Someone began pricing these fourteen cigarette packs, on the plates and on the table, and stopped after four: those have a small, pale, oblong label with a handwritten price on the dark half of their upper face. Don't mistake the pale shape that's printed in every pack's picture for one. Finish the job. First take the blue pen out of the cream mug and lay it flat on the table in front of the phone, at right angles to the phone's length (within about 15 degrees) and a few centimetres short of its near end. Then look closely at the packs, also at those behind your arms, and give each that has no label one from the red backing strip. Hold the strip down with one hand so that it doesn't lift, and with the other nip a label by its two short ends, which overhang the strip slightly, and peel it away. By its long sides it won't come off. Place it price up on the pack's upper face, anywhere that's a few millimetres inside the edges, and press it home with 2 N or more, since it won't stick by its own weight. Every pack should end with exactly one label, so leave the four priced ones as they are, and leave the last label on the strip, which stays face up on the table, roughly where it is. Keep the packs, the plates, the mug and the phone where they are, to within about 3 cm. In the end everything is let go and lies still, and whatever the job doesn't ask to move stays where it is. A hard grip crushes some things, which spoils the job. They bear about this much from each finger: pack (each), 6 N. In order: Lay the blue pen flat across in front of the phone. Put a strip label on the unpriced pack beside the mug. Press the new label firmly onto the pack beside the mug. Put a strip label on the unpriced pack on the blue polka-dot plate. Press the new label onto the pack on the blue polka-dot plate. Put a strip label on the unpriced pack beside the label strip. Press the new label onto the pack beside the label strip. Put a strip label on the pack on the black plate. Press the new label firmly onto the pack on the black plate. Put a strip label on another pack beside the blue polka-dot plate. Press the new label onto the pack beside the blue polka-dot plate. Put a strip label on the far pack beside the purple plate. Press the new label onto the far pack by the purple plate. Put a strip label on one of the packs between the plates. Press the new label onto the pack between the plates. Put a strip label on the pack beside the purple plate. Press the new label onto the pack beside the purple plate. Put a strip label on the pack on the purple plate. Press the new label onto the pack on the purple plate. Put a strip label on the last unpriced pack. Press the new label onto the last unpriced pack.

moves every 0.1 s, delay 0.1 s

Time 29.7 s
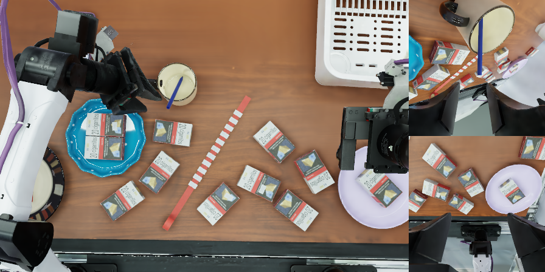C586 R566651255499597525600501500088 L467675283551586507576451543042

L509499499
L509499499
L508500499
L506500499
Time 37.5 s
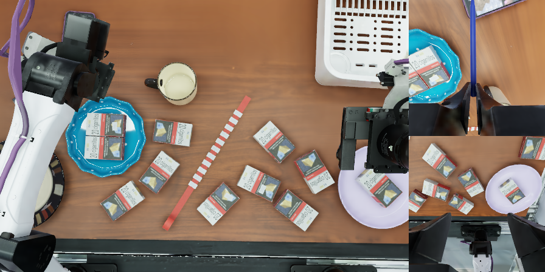C586 R566651255499597525600501500088 L437679295464589529537485592008

L455529509506473524493
L457526507507473525493
L459522507507473525493
L463516507508477523493
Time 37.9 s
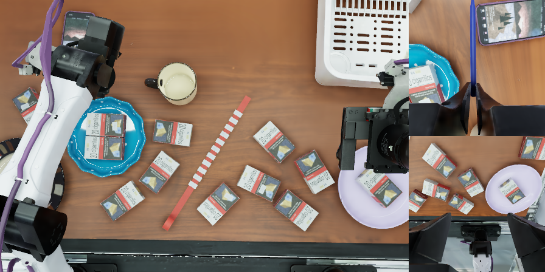C586 R566651255499597525600501500088 L429691298444580520519488598008

L466513504508480521493
L471513499506486517493
L475511498505491514493
L479508499504494511493
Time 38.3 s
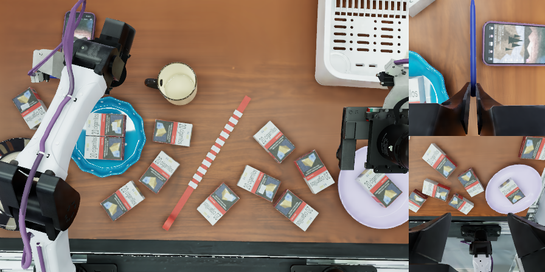C586 R566651255499597525600501500088 L425699300434574515506486599008

L481508498503496510493
L482510497501497509493
L483509495500497509493
L483509494499497510493
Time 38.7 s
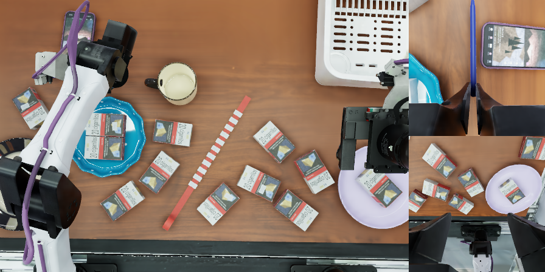C586 R566651255499597525600501500088 L425701301433573516505484598008

L484508492498498510493
L483506492499498510493
L483505492499498510493
L483505492498498510493
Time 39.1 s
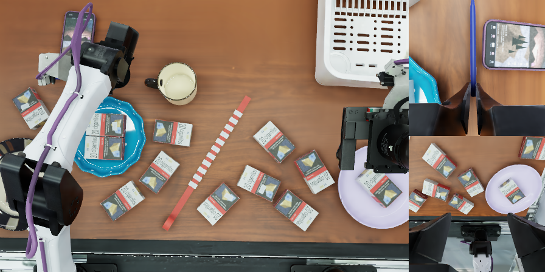C586 R566651255499597525600501500088 L424704301433573515505485599008

L483505492498498509493
L483506492498498509493
L483503492498498509493
L484501492498498509493
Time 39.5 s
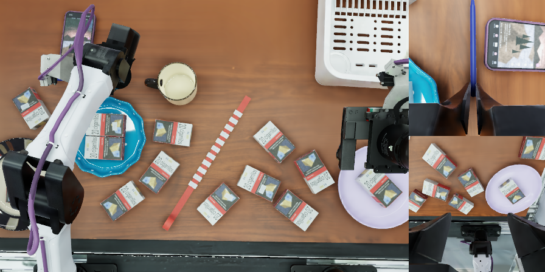C586 R566651255499597525600501500088 L424705301432572514505485599008

L484500492498498509493
L484500492498498509493
L484499492499498509493
L485499492499498509493
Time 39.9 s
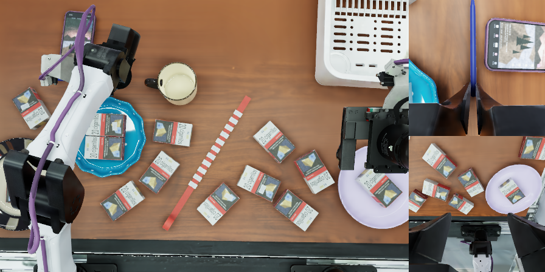C586 R566651255499597525600501500088 L424706301432572514505486599008

L486499492499498508493
L488498493498499507493
L491498496499499505493
L494498497
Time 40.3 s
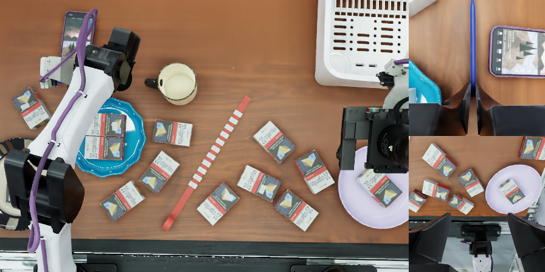C586 R566651255499597525600501500088 L422706299428568513505487599008

L497499498
hold
hold
hold
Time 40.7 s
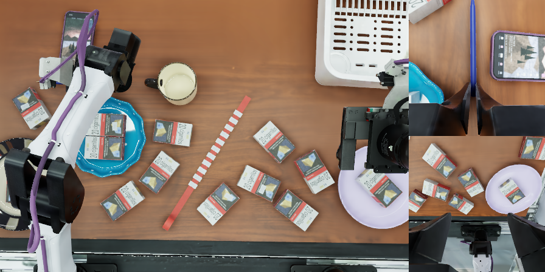C586 R566651255499597525600501500088 L420705299426566512505487599008

hold
R496502497502496500460 L500500501500500499515
R493505494504492499460 L500500501500500499515
R487508489508485499460 L501491503502500498514
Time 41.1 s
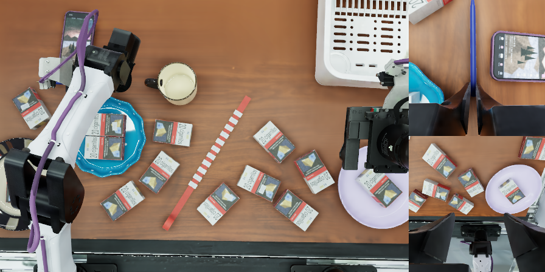C586 R566652255499597525600501501050 L420705299426566512505487599020

R482508484511479499460 L503481505505500498500
R479505484515476499460 L503469505505501497500
R477504487517474500470 L504457505506501497500
R475507489517474501490 L505449505506501497500
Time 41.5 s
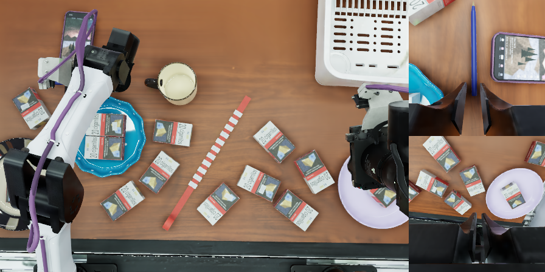C586 R561656248495594532598498521000 L420705298426566511505488599022

R474509490516474501500 L506443507507502497500
R473510491516474501500 L510437507506504497500
R472509492516473501500 L513435504504506497500
R470509492517473501500 L520435501502511497500
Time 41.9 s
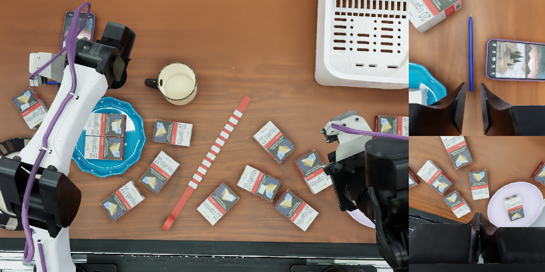C586 R554660243486590541590494544000 L420694300426566513505486599022

R469510491517473501500 L524436498501515498500
R468511491516474501500 L535442494499521498500
R467511491516474502500 L543447495498525497500
R466511492516475502500 L548456496498528497500
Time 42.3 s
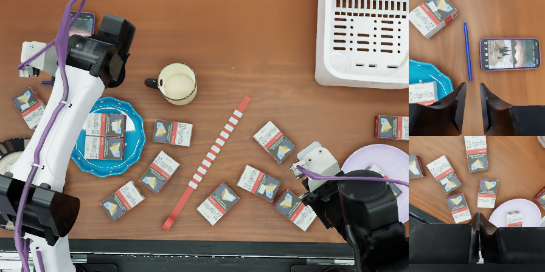C586 R546665238475585547576487564000 L426682298428566521519489598022

R464512491516474502500 L549465496497529496500
R462512491516475502500 L550474496497529496500
R460513492517475502500 L551481496496530495500
R460513493517477502500 L552485497497530495500
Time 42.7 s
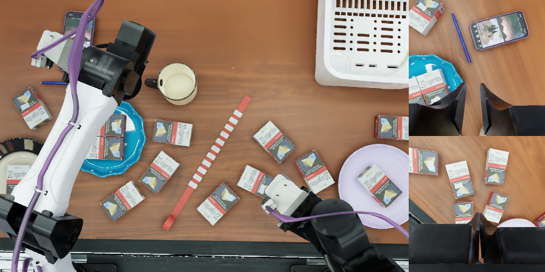C586 R537669233464580548559480578000 L436677296434567533540495592022

R460513494517478502500 L553486497497531494500
R460512497516480502500 L554484498498531493500
R459511498516482503500 L555482499498531493500
R458511499516483503500 L556481500499531492500
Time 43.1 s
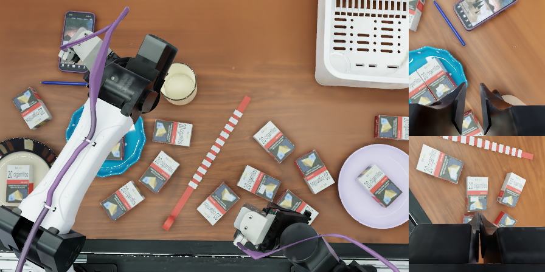C586 R524676227450574545535471589000 L449677293445571543565504576022

R457513499515484503500 L557482499498532492500
R457514500514486503500 L556484497498532493500
R457513501513487503500 L557483497498532493500
R456512502512489504500 L558482496498532492500
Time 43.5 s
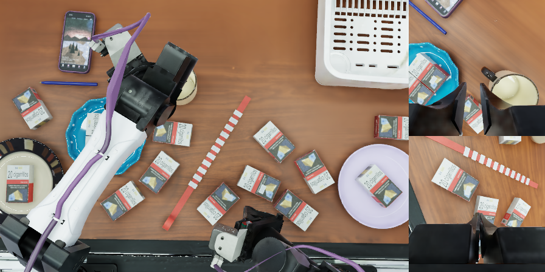C586 R512683224443571541519463591000 L461678291458575551582508557022

R455511503512490505500 L558481496498532492500
R455509503511491505500 L559480497498533491500
R454508503511491505500 L560479498499533491500
R453503503510493505500 L563479500499533490500
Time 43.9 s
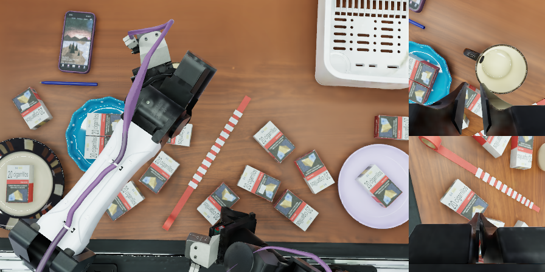C586 R500689223439569538507457590000 L472679288472580553594511533022

R451499504509494506500 L564480501499533490500
R448496506508495507500 L565485500499533491500
R446493509508496509500 L564494498497533492500
R452496508507498508500 L564501496496534493500
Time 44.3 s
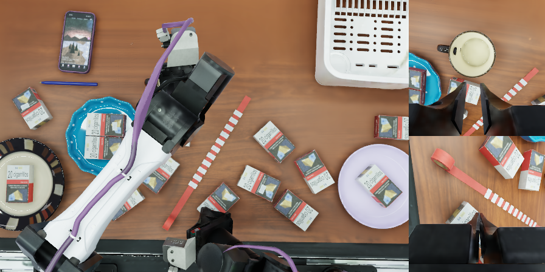C586 R487695222437569536500454589000 L485676287489583554599509507022

R460500507506499507500 L564502496496534493500
R471500506506500507500 L563504494496534493500
R478499506505500507500 L563506493496534492500
R484498505505500507500 L559512492496532492500
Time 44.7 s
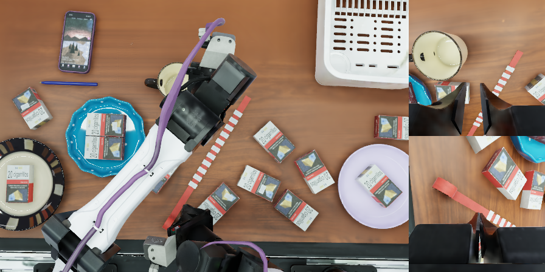C586 R480699223436567536499452588000 L498681286503587550598508480022

R487497504504500506500 L556517492496530492500
R490496503504500505500 L551520494497527492500
R493495502503501504500 L548518497499523491500
R495494502503501504500 L544511500501519490500
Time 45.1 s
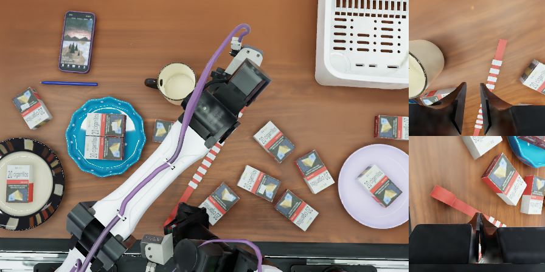C586 R478700224434565537500451587000 L505691282511591540591507460022

R496495502503501503500 L540505502503515489500
R496495502503500503500 L537502503504513489500
R496496501502500503500 L535501503504511489500
R497497501 L531503501503510490500
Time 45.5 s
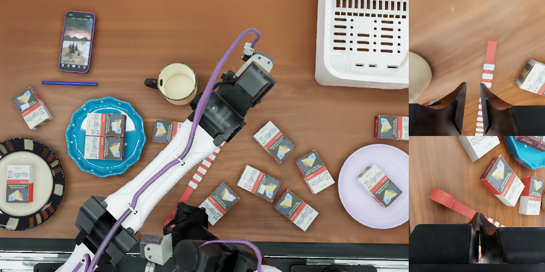C586 R477699224433564538502450587000 L509695283516591539588505453022

L528506499502509492500
L526507498501508492500
R502502499 L525507499501508492500
R503503499 L525505498501507492500
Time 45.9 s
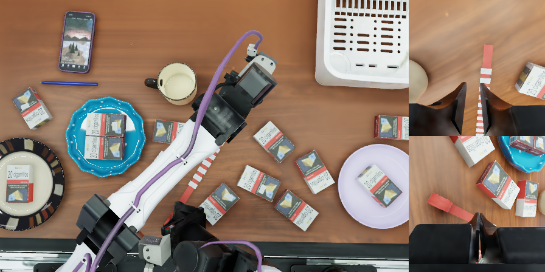C586 R476698224431562539503449586000 L510697283517591539587504451022

R503503499 L524505499501507492500
R502502500 L524505499502507492500
L523503499502507492500
L523501499502506492500
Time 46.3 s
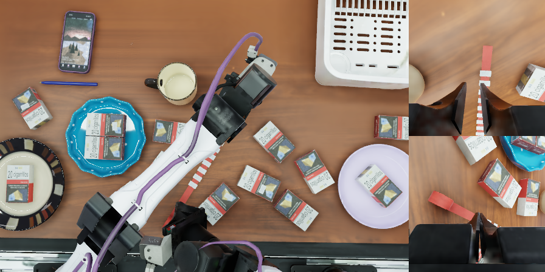C586 R476698224432562539502449586000 L510701283517591538587504451022

L524495500502506492500
L525493500502506492500
L524493500502506492500
L524493500502506492500
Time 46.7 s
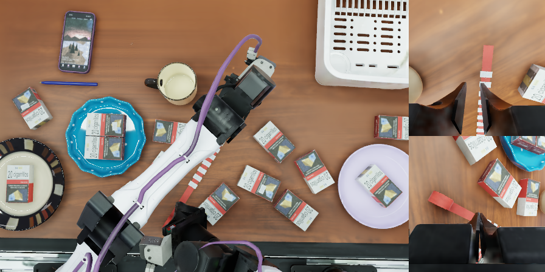C586 R476698224432562539502449586000 L511702282518591538587504450022

L523492501502505492500
L518492502503504493500
L511493504502502495500
L504495504502501497500
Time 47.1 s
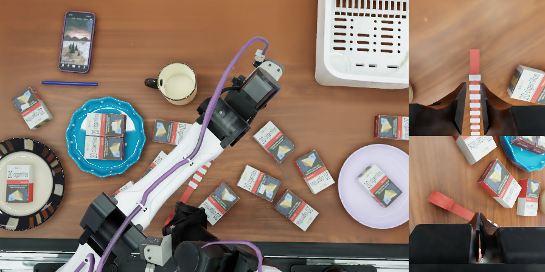C586 R476698224432562539502449586000 L517700282525589538584499446022

L499496503
L498497502
L496498501
L496498500
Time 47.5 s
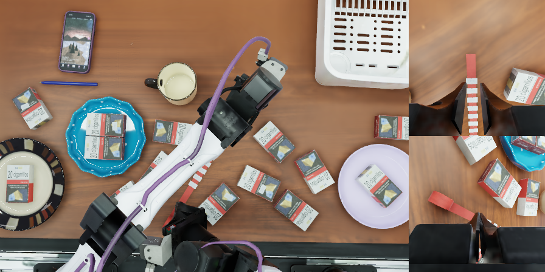C586 R476698224432562539502449586000 L518700282527588538584498445022

L496498500
L497498499
L497498499
L498499498
L498499499
L498498499
L499496500
L499496500
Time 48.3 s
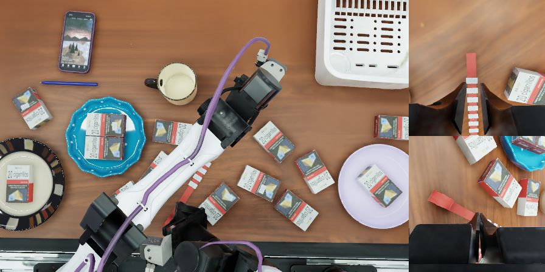C586 R476699224432562539502449586000 L517701282526589538584498445022

L499496500
L500495501
L500494501
L500495502
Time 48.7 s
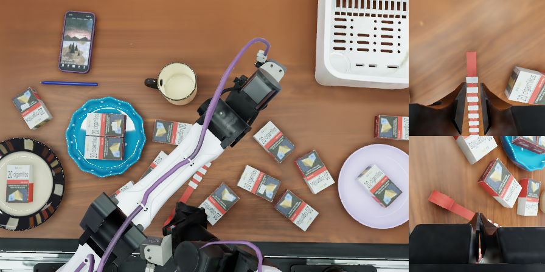C586 R476699224432562539502449586000 L517701282526589538584498445022

L500496502
L500497501
hold
hold
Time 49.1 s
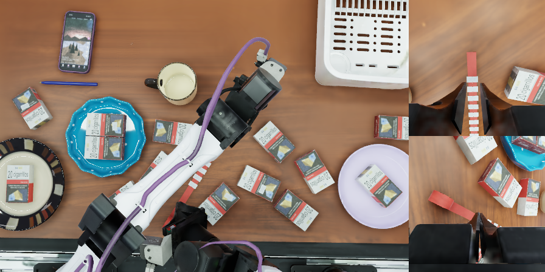C586 R476699224432562539502449586000 L517700282526589538584499446022

hold
R499505500500500499500 L500505501499500501514
R500510501 L499510501499500501514
R501515500500500497500 L499515500498500502510
R501514500 L499519500498500502500
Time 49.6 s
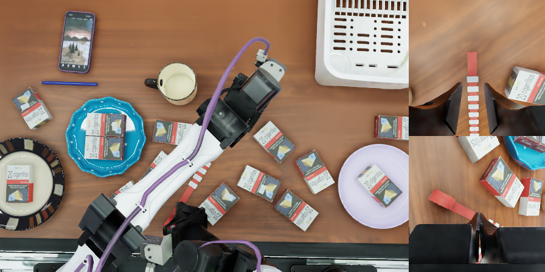C586 R477701224434565538501450587000 L517700282526589538584499446035

R500510500500500499500 L499522499497500503500
R499507501500500500500 L498524499497500503500
R500507501500500499500 L498527499497500503500
R499506500 L498528499496500503500
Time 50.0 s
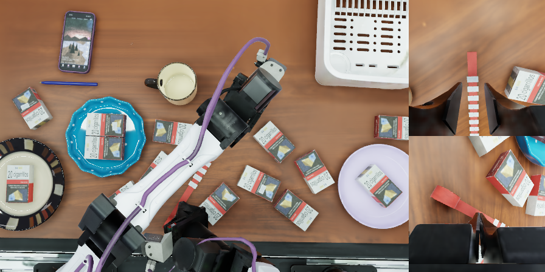C586 R478705224436567537499451587000 L517700282526589538584499446035

R499504500 L498529499496500504500
R499503500 L497530498496500504500
R499502501500500501500 L497531498496500504500
R499503501 L497530498496500504500
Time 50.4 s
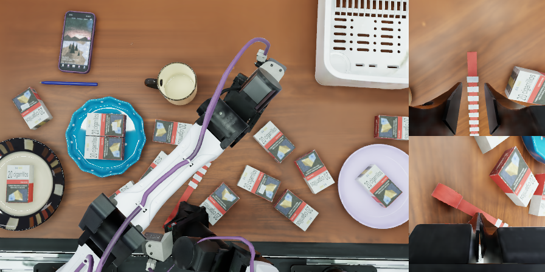C586 R478706223436568537499451587000 L517700282526589538584499446035

R500504500500500500500 L498530498496500504500
R499503500 L497530498496500504500
R499502500 L497530498496500504500
L497529498496500504500
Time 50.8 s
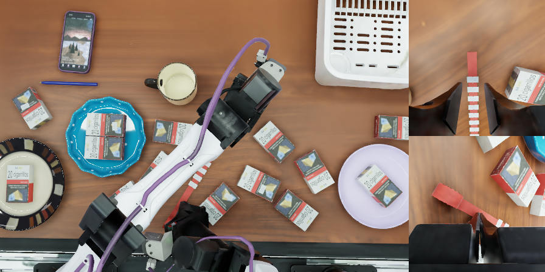C586 R478707223437568537498451587000 L517701282526589538584499446035

R499502500 L497529499496500504500
L498527499497500503500
L499518500498500502500
L500504501
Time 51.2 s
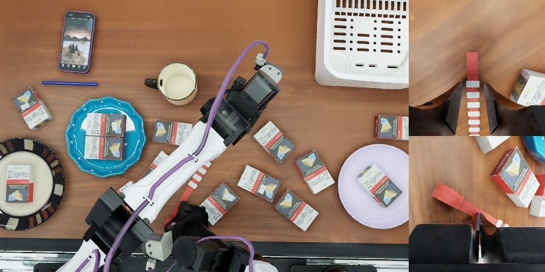C586 R478706224436567537498451587000 L516708281523591535584500446035

R500500500 L500500500
hold
hold
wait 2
L499502499
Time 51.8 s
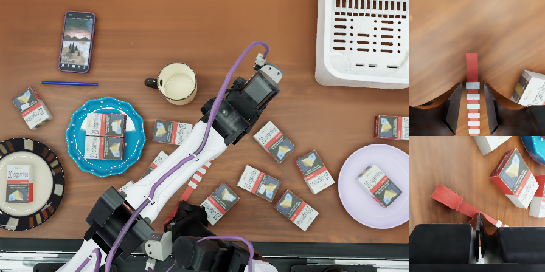C586 R477707224436567537499450587000 L516708281523591535584500446035

L499502499
L498502498
L497502497
L496502496
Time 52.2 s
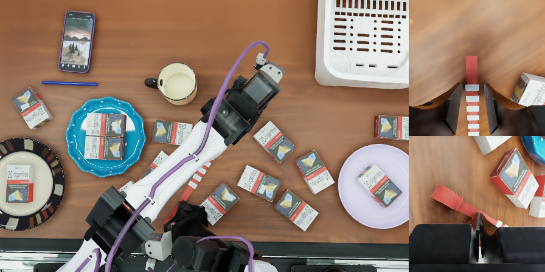C586 R477707224436567537499450587000 L517708282524590536584499446035

L496502496498500502500
L496502496498500502500
L496502496498500502500
L496502496498500502500
L496502496498500502500
L496502496498500502500
L496502496498500502500
L497502497
L497501497
L498501497
L498501498
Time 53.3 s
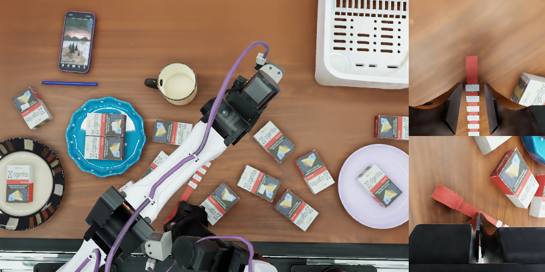C586 R477707224436567537498451587000 L517708282524590536584500446035

L499501498
hold
hold
R500501500
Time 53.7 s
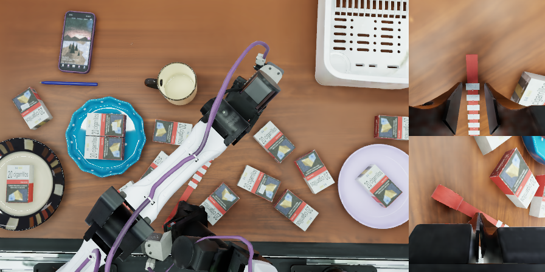C586 R477707224436567537498451587000 L516708282523590536584500446035

R501503500
R501503500
R501503500
R501503499
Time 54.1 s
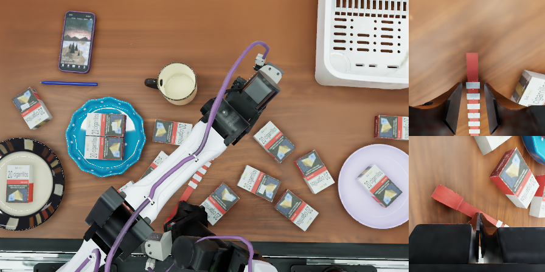C586 R477707224436567537498451587000 L516708281523591535584500446035

R501503499 L501501501
R501502500 L501501501
R501502500 L501501502
R501502500 L501501501
R500502499
R500502499
R501502500
R501502500
R501502500
R500502499
R500502500 L500501500500500500476
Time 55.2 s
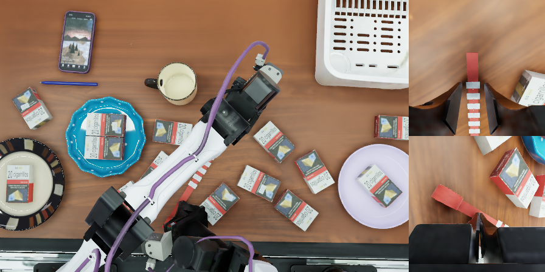C586 R477707224436567537499450587000 L516708281523591535584500446035

R500502500 L500501500500500500476
R501502500 L500501501500500500481
L500501501500500500492
L501499501500500500492
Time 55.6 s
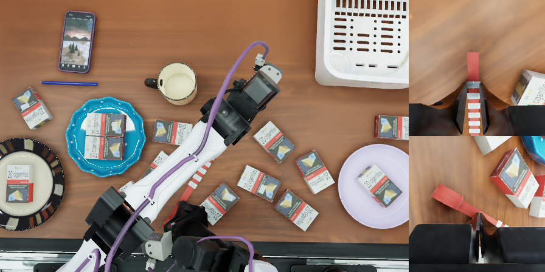C586 R477707224436567537499450587000 L516708281523591535584500446019

L502496502501500499492
L503493504
L504490505
L505487507502500498490
L507484508503500497490
L507479510504500496490
L508475511504500496490
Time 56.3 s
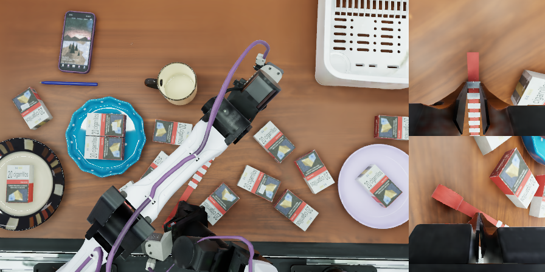C586 R477707224436567537499450587000 L516708281522591534584500446019

L509470511504500496490
L509466512504500495490
L509470512505500495490
L509474512505500494490
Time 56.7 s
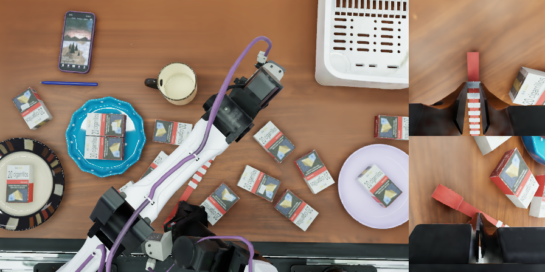C586 R477707224436567537499450587000 L516704281521592533584501446019

L509479512506500494490
L510480512506500494490
L510480512506500494490
L510480512506500494490
L510480512506500494490
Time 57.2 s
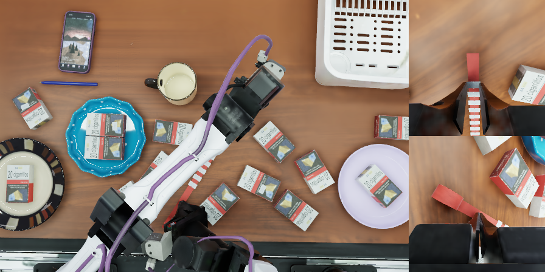C586 R477707224436567537499450587000 L516703281521592533584501446019

L509481512505500494490
L508484511505500495490
L507487509504500496490
L501495502
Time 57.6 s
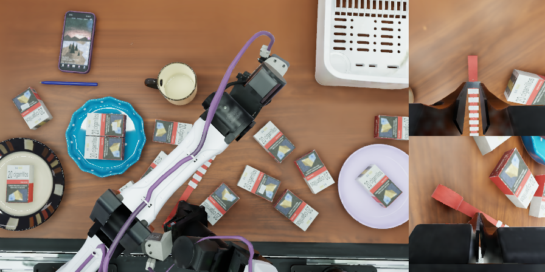C586 R477707224436567538499450587000 L519699285526589538584499446019

L498500497
L497501496
L497501496
L497501496
L497501496
L497501496
L497501497
L498501497
L499499498
